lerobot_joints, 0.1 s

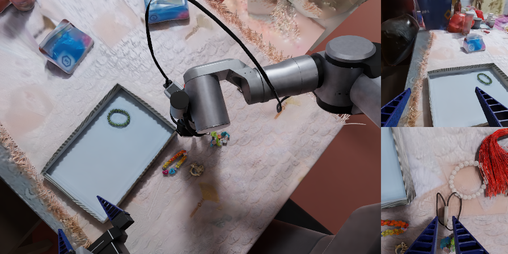R joints -55 -36 51 -88 -52 86 -30, 398 -135 39, 14 -1 -99, -10 -100 0, 24. L joints 13 10 -1 -133 18 39 94, 434 212 196, 95 -16 -29, -15 -99 5, 103. Camera 284 27 861, 14 -17 -97, -76 -65 0
{"right_j1.pos": -54.9, "right_j2.pos": -36.3, "right_j3.pos": 51.5, "right_j4.pos": -88.1, "right_j5.pos": -51.9, "right_j6.pos": 86.5, "right_j7.pos": -29.6, "right_grip.pos": 23, "left_j1.pos": 12.8, "left_j2.pos": 10.3, "left_j3.pos": -0.6, "left_j4.pos": -132.7, "left_j5.pos": 17.5, "left_j6.pos": 38.9, "left_j7.pos": 93.6, "left_grip.pos": 100}

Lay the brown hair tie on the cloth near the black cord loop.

{"right_j1.pos": -54.3, "right_j2.pos": -35.6, "right_j3.pos": 52.1, "right_j4.pos": -86.6, "right_j5.pos": -51.1, "right_j6.pos": 85.2, "right_j7.pos": -30.1, "right_grip.pos": 24, "left_j1.pos": 12.8, "left_j2.pos": 10.3, "left_j3.pos": -0.6, "left_j4.pos": -132.7, "left_j5.pos": 17.5, "left_j6.pos": 38.9, "left_j7.pos": 93.6, "left_grip.pos": 100}
